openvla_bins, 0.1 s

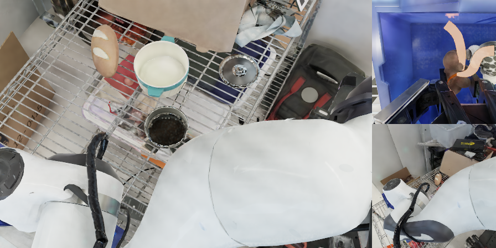R -211 207 813, 4 43 90, -86 -45 25, 33. Camera 866, 0 -42 -91

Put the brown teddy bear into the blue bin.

129 128 128 128 128 128 0
